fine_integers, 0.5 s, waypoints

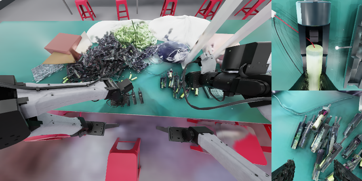R 284 -268 216, 61 14 -78, 23 -97 0, 46. L 173 115 28, -2 1 -100, 21 -98 -2, 13. Camera 48 -14 563, 39 5 -92, 6 -100 -3
28438,-26754,21620,-28822,-3315,-10082,4601,17343,11458,2810,-31098,-3288,261,1347

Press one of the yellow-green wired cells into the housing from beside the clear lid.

28434,-26744,21608,-28821,-3321,-10080,4574,17317,11489,2811,-31096,-3287,263,2847
